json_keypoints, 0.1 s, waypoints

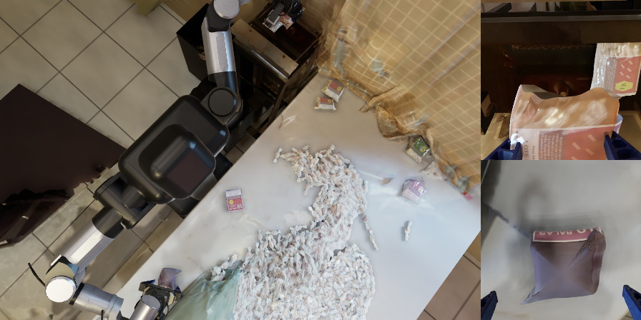R 224 -422 77, -5 9 -99, -89 -46 0, 97. L -120 707 302, 0 11 -99, -100 0 0, 58. Camera 287 -33 1411, -13 15 -98, 75 67 0
{"right": {"points": [230.2, -432.5, 195.9, 275.8, -394.5, 76.4, 172.5, -448.7, 76.8]}, "left": {"points": [-119.9, 693.9, 421.4, -159.2, 707.3, 302.2, -81.0, 707.4, 302.1]}}

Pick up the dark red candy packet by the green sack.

{"right": {"points": [220.1, -431.8, 151.3, 266.1, -393.4, 31.9, 162.0, -447.9, 32.1]}, "left": {"points": [-113.4, 710.9, 333.1, -89.5, 721.4, 214.4, -54.3, 721.5, 227.5]}}
